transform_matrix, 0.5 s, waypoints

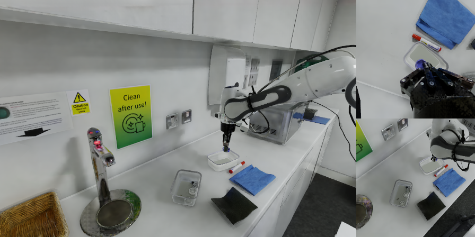R 648 -62 92, 0 -4 -100, -48 88 -3, 4. Camera 165 658 555, 74 -59 -33, -62 -78 1
matrix: -0.876 -0.483 -0.003 0.648 -0.482 0.875 -0.036 -0.062 0.020 -0.030 -0.999 0.092; gripper: 0.004

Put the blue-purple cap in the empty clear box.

matrix: -0.865 -0.501 -0.001 0.650 -0.501 0.865 0.000 -0.076 0.001 0.000 -1.000 0.087; gripper: 0.000
